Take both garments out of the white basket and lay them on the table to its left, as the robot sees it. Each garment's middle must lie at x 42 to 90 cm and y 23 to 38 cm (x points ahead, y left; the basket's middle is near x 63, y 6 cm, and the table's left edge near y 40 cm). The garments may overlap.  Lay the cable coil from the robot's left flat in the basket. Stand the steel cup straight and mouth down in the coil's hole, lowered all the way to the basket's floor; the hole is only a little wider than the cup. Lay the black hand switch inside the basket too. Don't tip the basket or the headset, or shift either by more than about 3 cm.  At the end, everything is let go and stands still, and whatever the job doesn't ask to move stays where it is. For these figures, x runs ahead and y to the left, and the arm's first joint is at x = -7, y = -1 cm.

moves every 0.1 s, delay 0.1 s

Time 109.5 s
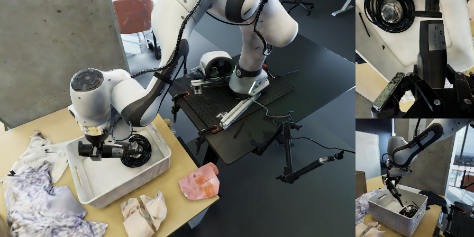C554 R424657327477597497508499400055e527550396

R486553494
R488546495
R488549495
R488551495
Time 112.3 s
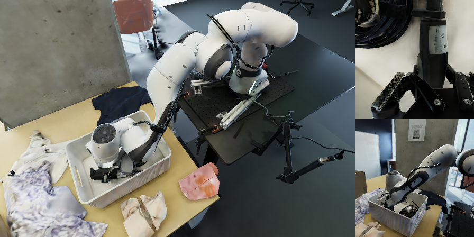C554 R417708324475597498508500400055e519595389

R501514503
R500510502
R500507502
R501505501
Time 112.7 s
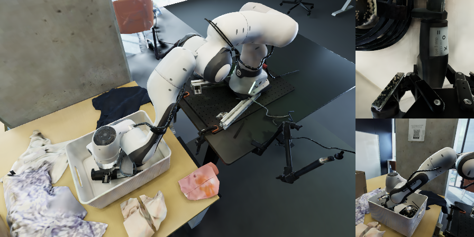C554 R417711325475597499507500400055e519598390

R501502501
hold
R501499500
R502499500
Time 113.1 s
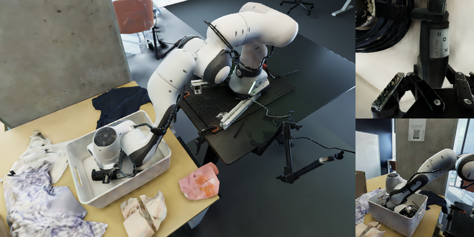C554 R416712325475597499507500400055e519599390

R501499500
R501499500
R501499501
R501499501
R501499501
R501499501
R501499501
R501499501
R501499501
R501499501
R501499501
R501499501
R501499501
R501499501500500499514
R501499501500500499513
R501499501500500499513
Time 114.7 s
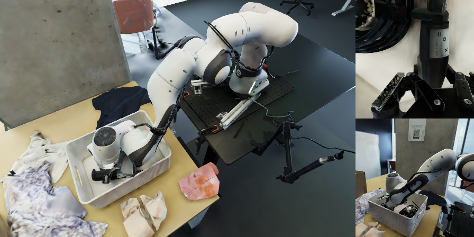C554 R417712325476597499506500400058e519599390

R501499500500500500507
hold
hold
hold
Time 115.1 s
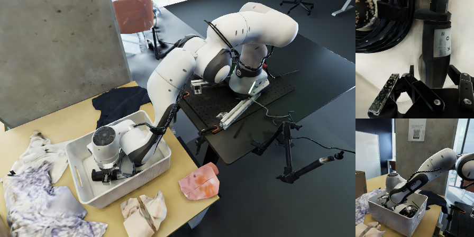C554 R417712326476597499506501400068e519599390

R500500498
R500500498
R499500498
R499500498
R502477498
R505453499
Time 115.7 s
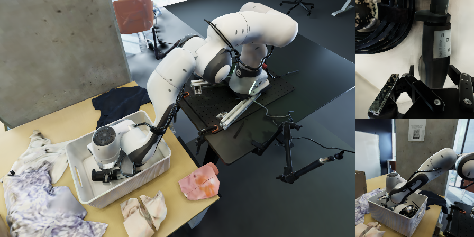C554 R417712325476597499506500400068e519597390

R511432504501495499500
R517419509502490496500
R525416516503483494500
R531419522503479491500
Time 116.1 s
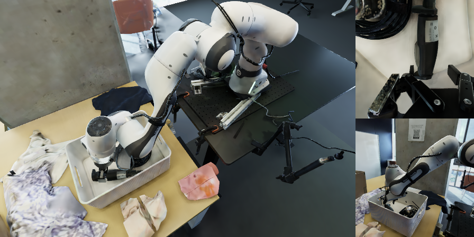C554 R417695324475597497511499401068e519582390

R540431524504476490500
R546441523504474490500
R547458517505473493500
R545472512505472496500
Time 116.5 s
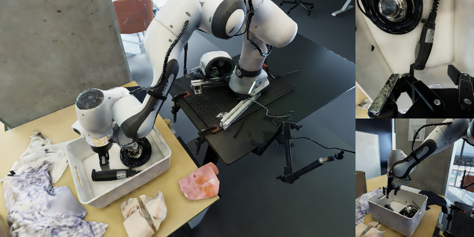C554 R425673327484598494533500406068e521560396

R544483508505472498500
R542490506505472499500
R540493505504472500494
R537494503503471501494
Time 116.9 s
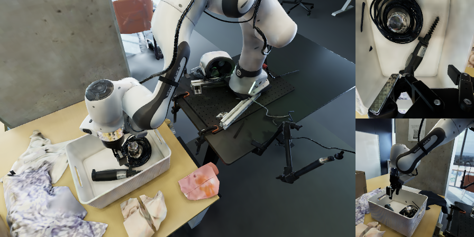C554 R440668327490599494557501418067e526548400

R536494502503471502494
R535493501503471503500
R534493500502472503500
R534492499502472503500
